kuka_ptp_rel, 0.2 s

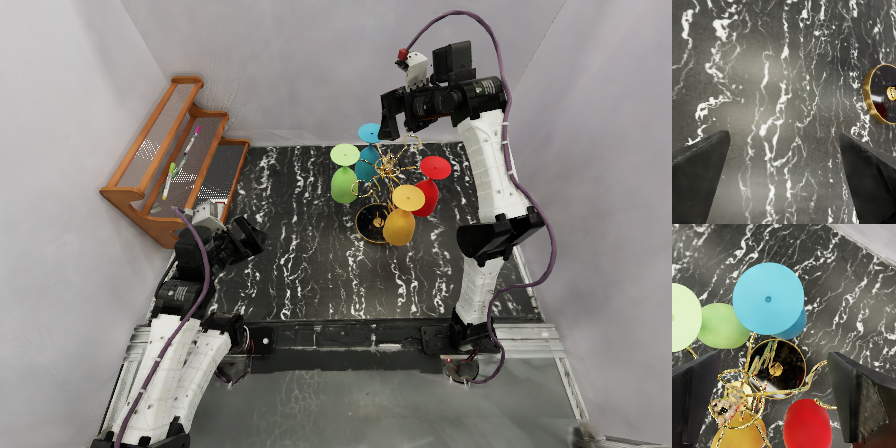R joints 14 117 146 -69 -22 -8, 449 -128 360, 60 53 -59, 59 -80 -12, 88. L joints -6 30 35 -34 4 -29, 222 251 197, 87 -15 -47, 9 -89 45, 88. Camera -126 8 851, 51 2 -86, 0 -100 -3

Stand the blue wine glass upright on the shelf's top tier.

R: PTP_REL {A1 0.83, A2 1.40, A3 2.00, A4 -0.76, A5 0.47, A6 -1.12}
